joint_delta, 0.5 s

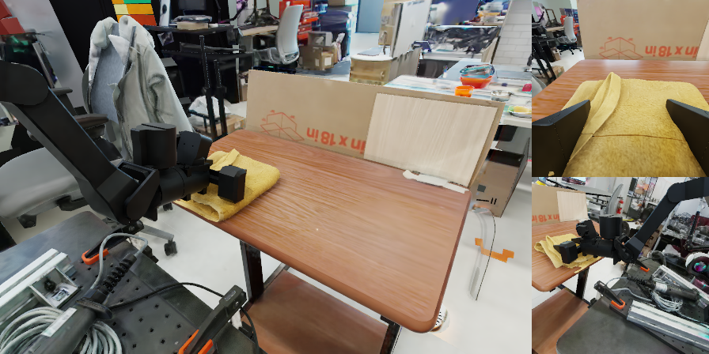R joints 10 132 58 57 1 1, 545 93 32, 94 15 -29, 15 -99 -1, 86. Camera 205 -332 341, 62 57 -53, 64 -76 -6

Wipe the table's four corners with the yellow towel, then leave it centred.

R455499494501470488500
